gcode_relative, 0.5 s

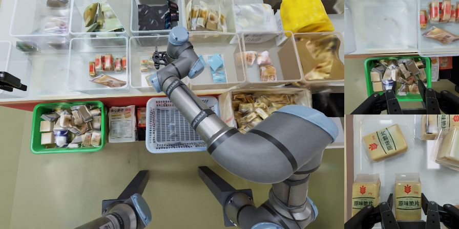R 757 19 -1, 0 14 -99, 100 0 0, 57. L 588 585 272, 0 0 -100, 0 -100 0, 47. Camera 381 37 728, 17 -4 -98, -6 -100 3

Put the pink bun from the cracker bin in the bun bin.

T1 G91 G1 X-5.9 Y62.8 Z106.7 A3.3 B0.1 C-3.4 S77.1
T2 G91 G1 X0.0 Y0.0 Z0.0 A0.0 B0.0 C0.0 S46.8
